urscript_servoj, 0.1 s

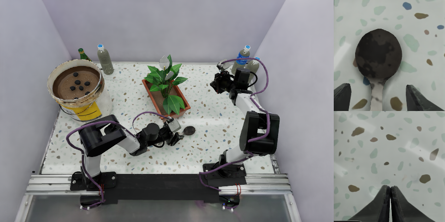R joints -12 84 51 3 -36 -19, 414 -296 152, 80 44 -41, 48 -88 -1, 0. L joints -63 109 34 62 5 2, 192 -111 54, 35 -91 -22, -93 -36 0, 44. Camera -204 10 951, 50 -6 -86, -8 -100 2
servoj([-0.2073, 1.4730, 0.8834, 0.0492, -0.6282, -0.3328]) # right
rq_move(255) # right
servoj([-1.1075, 1.9107, 0.5925, 1.0894, 0.0864, 0.0339]) # left
rq_move(122) # left

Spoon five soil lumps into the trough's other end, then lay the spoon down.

servoj([-0.2040, 1.4751, 0.8847, 0.0502, -0.6338, -0.3328]) # right
servoj([-1.1101, 1.9359, 0.5903, 1.1125, 0.0781, 0.0304]) # left
rq_move(120) # left
